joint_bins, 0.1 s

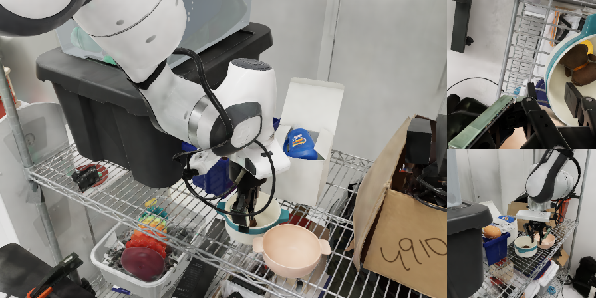R joints -5 38 -2 -108 0 146 65, 623 -69 77, -1 -1 -100, 95 31 -1, 37. Camera 84 -394 672, 68 48 -55, 58 -81 0

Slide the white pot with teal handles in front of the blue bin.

128 129 128 128 128 129 128 109
